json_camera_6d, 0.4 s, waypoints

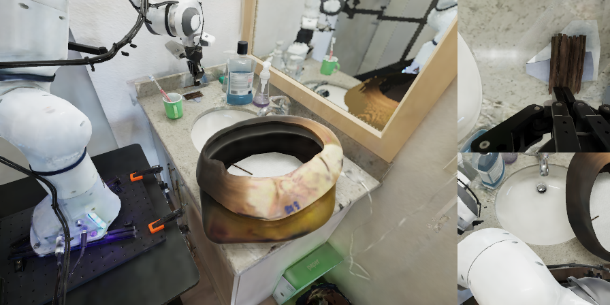R -146 -317 1031, -1 72 69, -51 -60 62, 5. Camera 565, 3 -72 -69
{"arm": {"position": [-0.146, -0.317, 1.031], "rotation": [-0.861, 0.342, -0.376, -0.508, -0.601, 0.617], "gripper": 0.005}}

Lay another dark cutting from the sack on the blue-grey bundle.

{"arm": {"position": [-0.151, -0.306, 1.064], "rotation": [-0.870, 0.319, -0.377, -0.492, -0.610, 0.621], "gripper": 0.000}}
